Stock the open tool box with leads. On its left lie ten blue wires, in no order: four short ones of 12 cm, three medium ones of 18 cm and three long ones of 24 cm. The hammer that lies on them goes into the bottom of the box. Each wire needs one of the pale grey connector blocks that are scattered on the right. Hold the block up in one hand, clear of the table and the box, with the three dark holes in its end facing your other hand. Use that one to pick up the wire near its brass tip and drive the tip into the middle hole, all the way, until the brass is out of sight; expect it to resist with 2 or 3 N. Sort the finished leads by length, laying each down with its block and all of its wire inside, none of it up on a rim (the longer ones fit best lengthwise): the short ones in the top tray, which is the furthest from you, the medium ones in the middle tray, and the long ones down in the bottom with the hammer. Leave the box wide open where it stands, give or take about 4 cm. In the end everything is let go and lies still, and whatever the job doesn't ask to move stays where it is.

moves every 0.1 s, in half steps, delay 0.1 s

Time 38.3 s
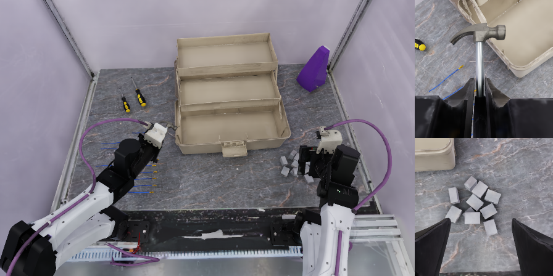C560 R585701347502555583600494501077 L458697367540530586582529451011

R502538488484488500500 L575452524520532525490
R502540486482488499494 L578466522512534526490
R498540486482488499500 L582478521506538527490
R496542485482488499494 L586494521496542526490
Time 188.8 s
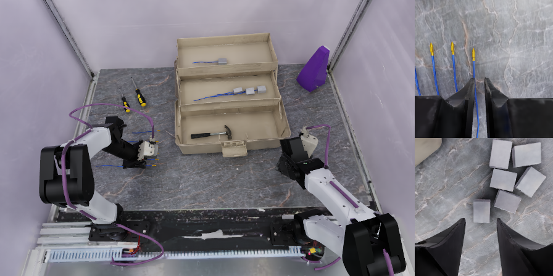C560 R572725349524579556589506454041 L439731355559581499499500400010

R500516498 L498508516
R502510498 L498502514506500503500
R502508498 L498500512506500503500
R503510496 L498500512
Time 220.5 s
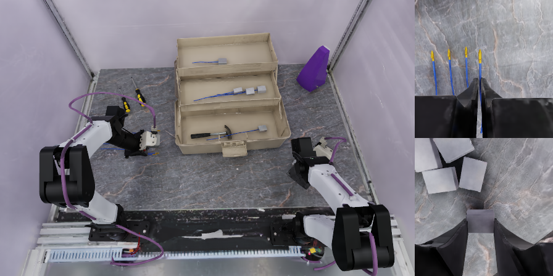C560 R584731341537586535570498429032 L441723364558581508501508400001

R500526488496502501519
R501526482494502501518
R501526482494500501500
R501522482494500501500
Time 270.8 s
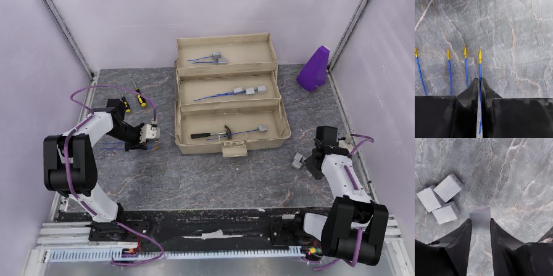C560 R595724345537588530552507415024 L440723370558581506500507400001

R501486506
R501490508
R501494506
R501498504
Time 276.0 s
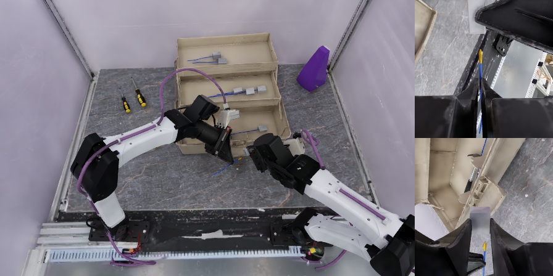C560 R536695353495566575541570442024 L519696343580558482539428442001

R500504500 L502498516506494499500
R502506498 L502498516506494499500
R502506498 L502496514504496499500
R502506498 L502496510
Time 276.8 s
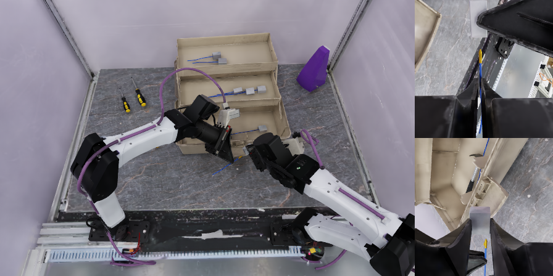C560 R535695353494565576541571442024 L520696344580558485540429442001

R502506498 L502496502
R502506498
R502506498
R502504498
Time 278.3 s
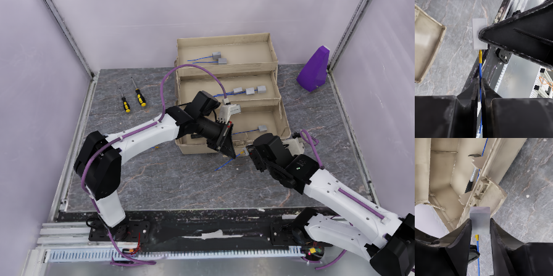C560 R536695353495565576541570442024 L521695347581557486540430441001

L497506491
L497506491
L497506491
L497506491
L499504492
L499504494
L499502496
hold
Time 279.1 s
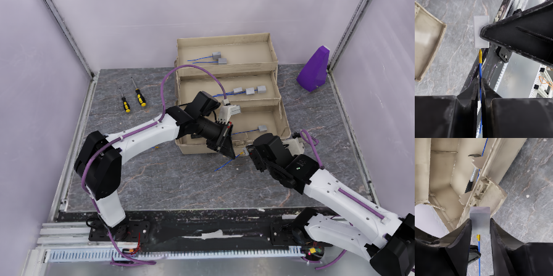C560 R536695353495565576541570442024 L521695347580558486541429442001

hold
hold
hold
hold
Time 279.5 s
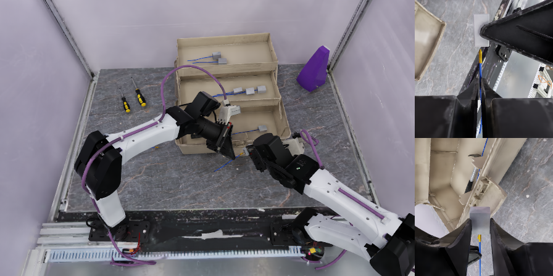C560 R536695353495565575541570442024 L521695347580558485541429442001

L502498500
L504498499
L504498501
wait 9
L502500498
L505500497
L502500498
hold
hold
hold
hold
hold
hold
hold
hold
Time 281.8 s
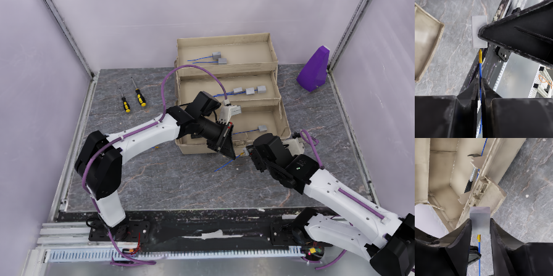C560 R536695353495566575541570442024 L521695346580558485540429442001

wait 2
R496500497
R493500495500496500490
R491500495
R487500492500494500490
R489500492 L504502503
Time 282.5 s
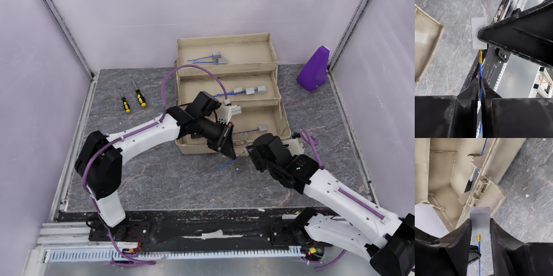C560 R535695353494566575542570442024 L521695347580558485540429442001

R491500495 L505502505
R493500495 L511502510
R495500495 L514502512
R494500497 L518500515
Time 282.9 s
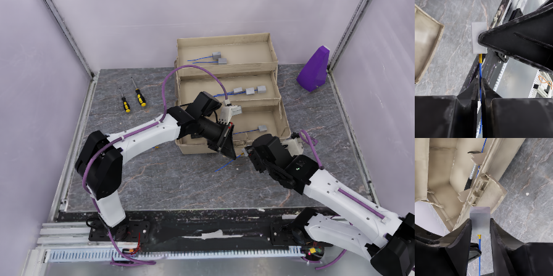C560 R535695352493566575542570443024 L522695347580558485540429442001

R496500497 L518498515
R494500497 L518498517
R492498497 L517496519
R490498497 L514496516
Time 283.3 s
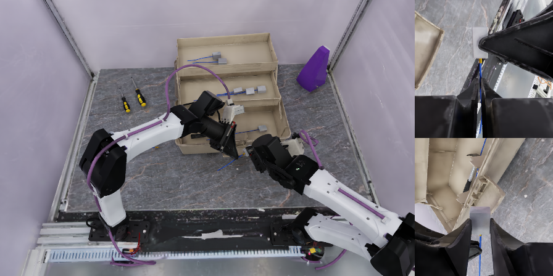C560 R536695353495565576543570442024 L523696347580558484541429443001

R488498496499496504490 L512496516
R488498496499496504490 L510496514
R488498496499496504490 L510496516
R490498498 L510496516507498497500
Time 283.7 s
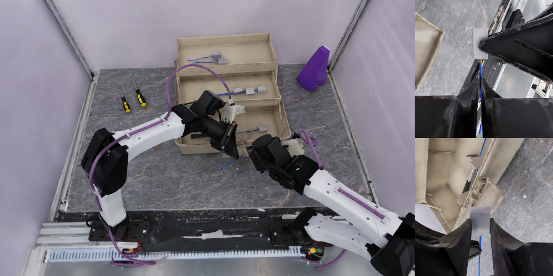C560 R536696352496565575543569442024 L524696347579559484541429443001

R492498499 L510496516507498497500
R497496504 L508496515507498497500
R499496504 L508496513507498497500
R499496504 L508496513507498497500
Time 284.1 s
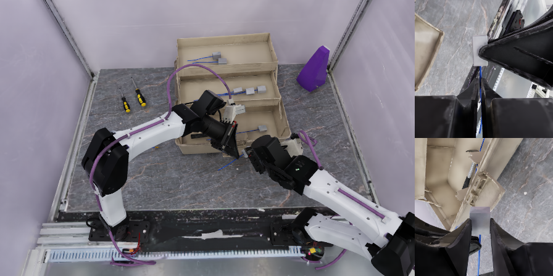C560 R535696352494566575544569443024 L524696348579559484541429443001

R497496504 L506496511505498497500
R498498502 L506496511
R498498502 L504494511
R498498502 L505494509
R496498501 L505496507
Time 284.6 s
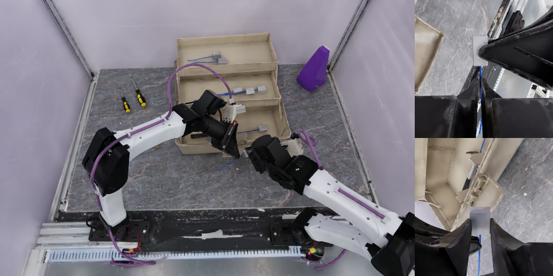C560 R535696352494566575543569443024 L524696348579558484541429443001

R496498501 L505496507
R496498499 L503496507
R496498499 L503496505
R494498499 L504496503
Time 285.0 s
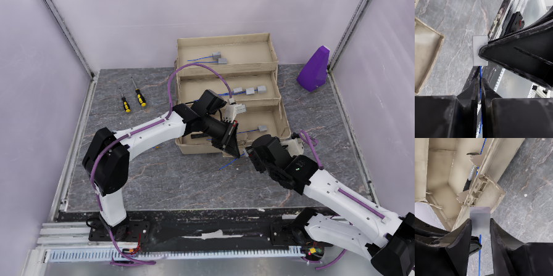C560 R535695352495565576543570443024 L525696348580558484541429443001

R494498499 L504496503
R494500499 L504496503
R494498499 L501496504
R494498499 L502496502
R494500499 L501496504
R494500499 L504496503
R494498499 L502496502
R494498499 L502496502
R494498499 L502496502
R494500499500498502530 L502496502
R494500499500498502530 L504496503
R494500499500498502528 L502496502
R516502504501506494500 L489506482491502507500
R512502502501504496500 L489508482491502507500
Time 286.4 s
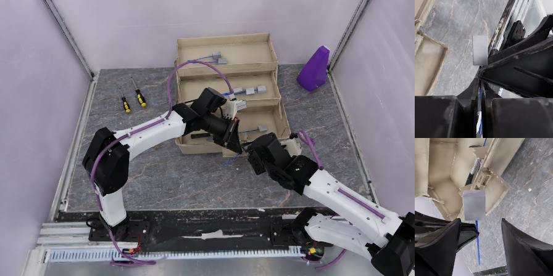C560 R533695352491566575542571443052 L526694351582556489540431440001

R512502502501504496500 L489508482491502507500
R512502502 L489508482491502507500
R519490493 L489508482491502507500
R527480482 L488508484491502507500
R548468479499502494500 L480500513507504505500
R568462478497500491500 L471490542522506503500
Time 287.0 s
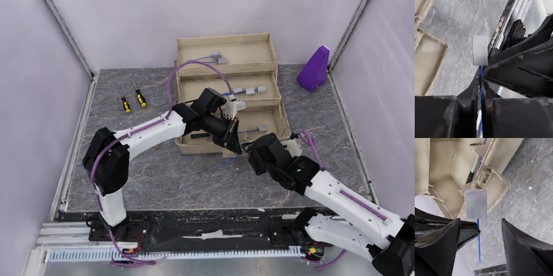C560 R533694351489565575542571444053 L526695351581557488541431441001

R576474490495490481500 L467480568538510502500
R580492496495478469500 L463478583548512503500
R567518496490464458500 L460486587554514506500
R553530496489452454500 L461494581555518510500
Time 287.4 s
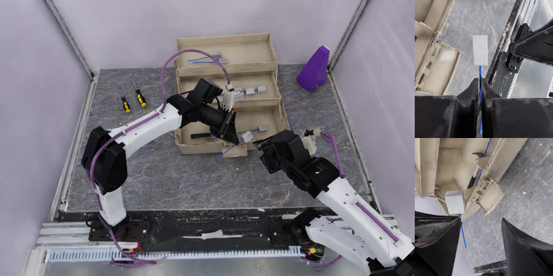C560 R543689350489565575545570445053 L523689359582557495538440430001

R547530497491446454500 L462496579555518512500
R542528500493444454500 L461494581557518513500
R542526500495444457500 L459492585557518513500
R542524502494442459500 L459490585557518513500
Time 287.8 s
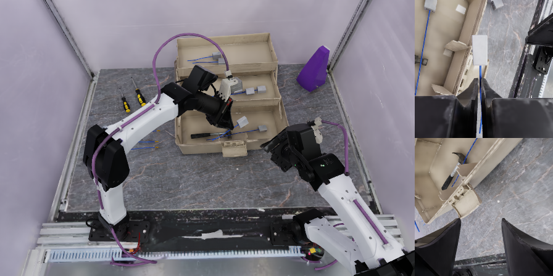C560 R550694351486571569567558453053 L519684371581559505534461414001

R544518503498442461496 L460490587556518515500
R546516503498444461500 L460490587556518517500
R545516499500444464500 L461488585558518517500
R543516498499444465500 L460488587558518519500
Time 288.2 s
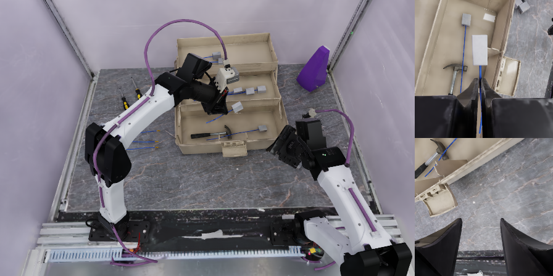C560 R556699353482576563584545469049 L515680384579559515528486405001

R545520497497444467500 L458488587556518519500
R545520497497444469500 L460486589556516519500
R545518499499444469500 L460486589556516521500
R545516499499444469500 L460486587555516523500
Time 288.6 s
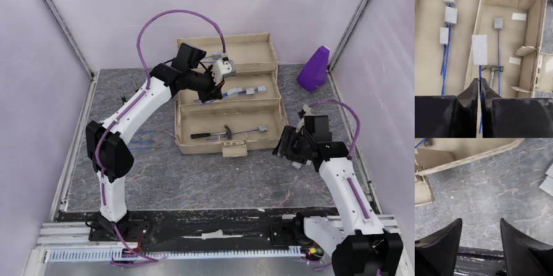C560 R561702353478579557594533490049 L511675396577558525522513403001

R544516501500444472500 L464482590557516523500
R544516501500444474500 L462482589557516523500
R544518501502444474495 L462480591557514525500
R545516499502442476495 L463478594557514525500
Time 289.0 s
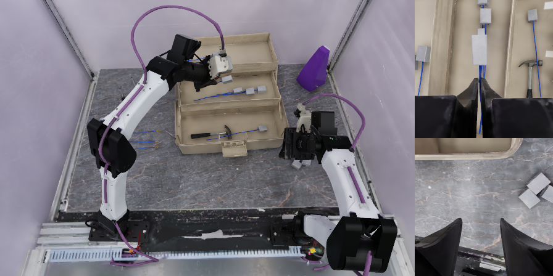C560 R567706355474582552597522513049 L507670408575556535513538409001

R542516500502442476495 L465472596559512525500
R544516501501442478500 L465472594559512525500
R542516500501442480500 L463472594559512525500
R543518498503442480500 L463468595561512526500
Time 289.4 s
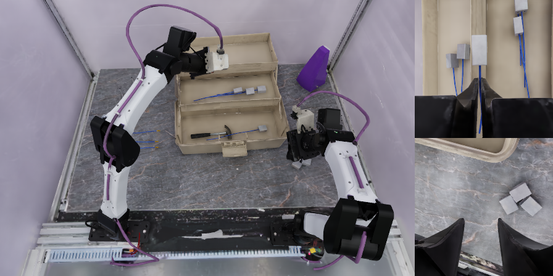C560 R574710356470584545591511539044 L503665421572553545502563422001

R543516498503442482500 L464468600561510528500
R541516498502440484500 L464468600561510528500
R541516498502440484500 L472490591549508526500
R539516498504440486500 L478514580538508526500
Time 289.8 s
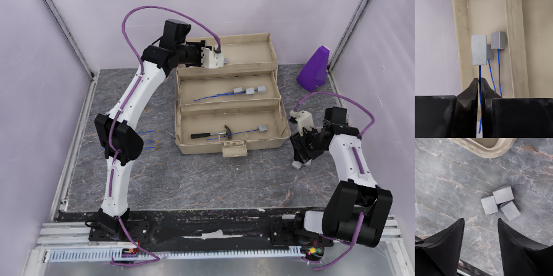C560 R579713357467586540581504558044 L499662432569548553493578438001

R537516496504442486500 L487540559521506521500
R533514495504446488500 L496554540510504516500
R525510494501456492500 L498550524502502512500
R523510493501456494500 L500542516501502508500
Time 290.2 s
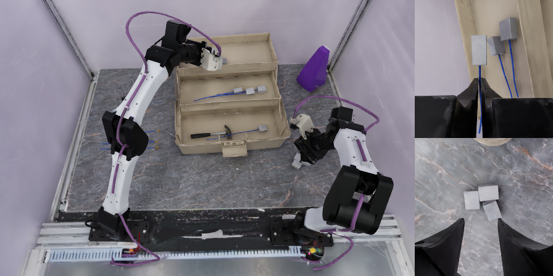C560 R585716359464587534564496576044 L498667440567549555484583446001

R521510493501460494500 L502542512499500508500
R521510493499462496500 L502542510497500508500
R512506490496472497500 L500536510497500506500
R510504489496474499495 L498534512
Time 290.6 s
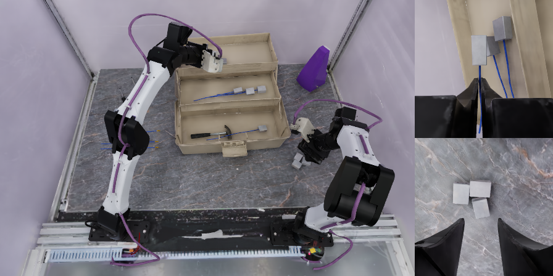C560 R589719360463588530550491586044 L499670440566551554483581445001

R510502487496476499495 L497524508
R512504488496476499500 L499518506499500504500
R514506486496476501500 L499520506
R510506485496478501500 L499522504
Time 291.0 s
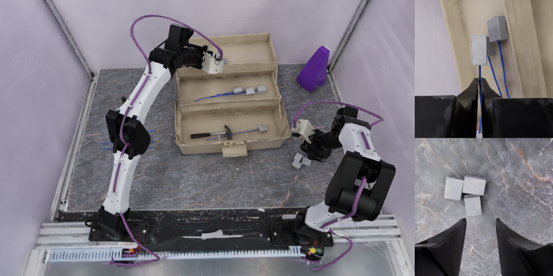C560 R591720361462588529540488591039 L499672441566552554482581444001

R506504485493482503500 L499522504
R502502484493486503500 L501522504
R498498484493492505500 L501520504
R499498482491496505500 L501516504
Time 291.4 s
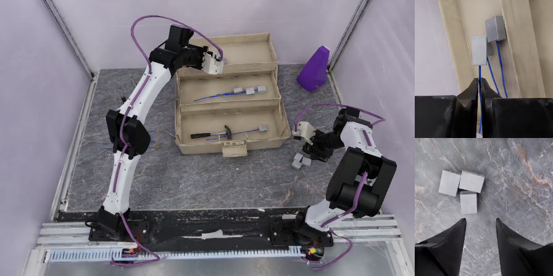C560 R593721362462588527532486594039 L499673441566553554482580443001

R497498479491498505500 L501516504
R497498479491498505500 L501516504
R497498479491498507500 L501516504
R497498481491500505500 L502512502
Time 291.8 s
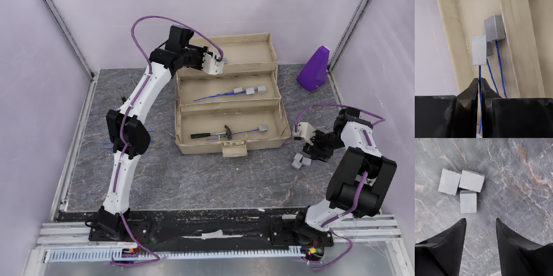C560 R593721362461588526531486594039 L499674441566553554482580443001

R494498485493500505500 L502504502
R494500489495500503500
R495500493
hold
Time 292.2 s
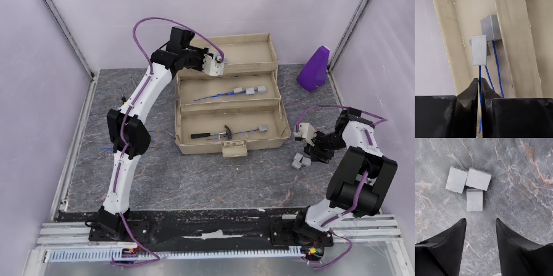C560 R592721360460588523531490594039 L499675441565553554481580443001

hold
hold
hold
L500500500498502500514
L500502500498502502509
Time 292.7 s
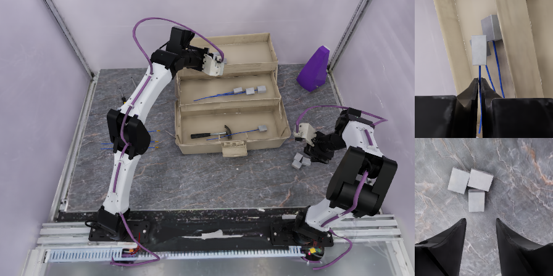C560 R592721359459588523531490594039 L499675441565553554481580443002

L497486495500502500508
L494472487502500498500
L486442470505502497500
L479414454507502493500
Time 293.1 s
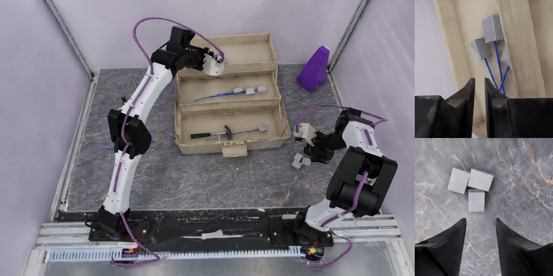C560 R592721359459588523531490594039 L499676442565554554481580443010

L466404430503502490500
L455404414500502490500
L454418416498504490500
L458450421491504491500
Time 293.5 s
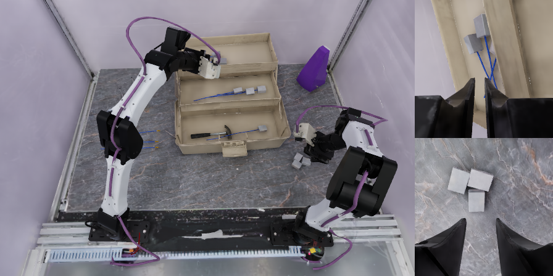C560 R592721359459588523531490594039 L495671432565555552480578441010

L453488426485502494500
L445516423476500496500
L444520419474500496500
L442514414475498494500
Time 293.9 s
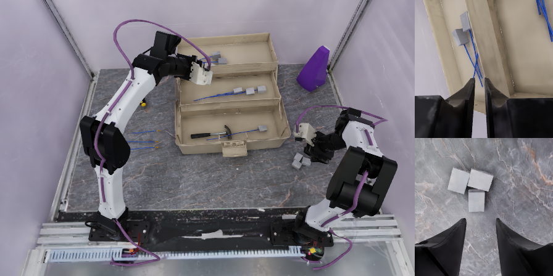C560 R592721359459588523531490594039 L489671422566559547479574436010

L443512412475498494500
L443518412471496493500
L444528417469496493500
L446538419467496493500
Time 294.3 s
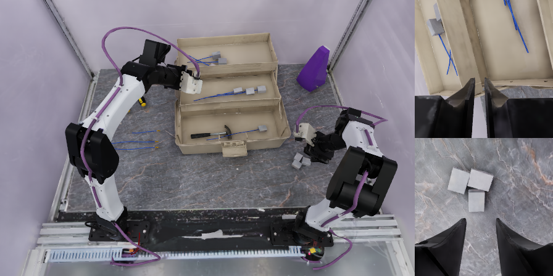C560 R592721359459588523531490594039 L481675412565563542480568429010

L446548419465494493500
L445548421465494493500
L447544423467492493500
L449546425467492493500
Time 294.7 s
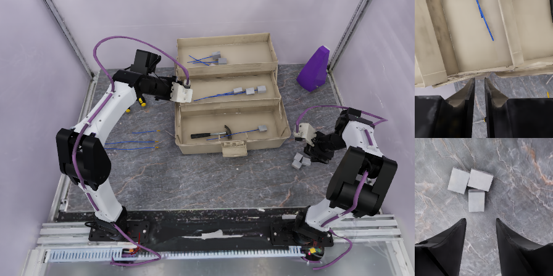C560 R592721359459588523531490594039 L473684404564569535482557420010

L449550425467492493500
L452550428467492493500
L450554428467492493500
L452554430467492493500
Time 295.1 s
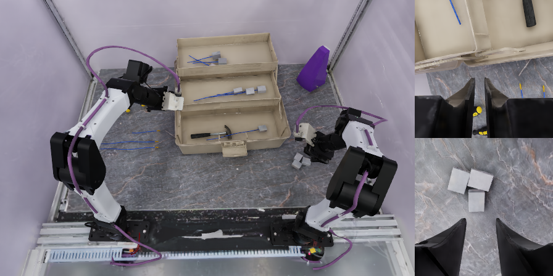C560 R592721359459588523531490594039 L465693397562573529485547413010

L454554430469492493500
L456554432468492495500
L458558431468494495500
L458556433466494495500
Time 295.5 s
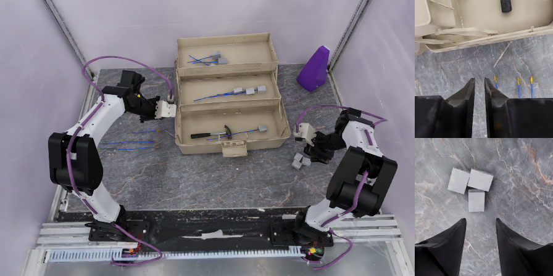C560 R592721359459588523531490594039 L457703391560577522490535407010

L456560432466492495500
L455562436466492495500
L459566437466492495500
L476548448473496494500
